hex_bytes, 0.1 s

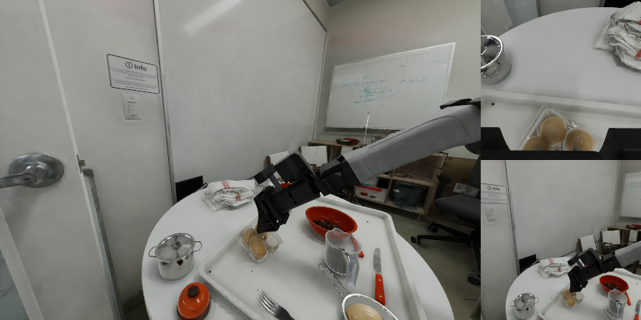R 74 311 415, -66 65 38, 49 -1 87, 36. Camera 400, 1 25 97, 100 -2 0

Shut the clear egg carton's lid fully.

8017DB8017CA80382E82D
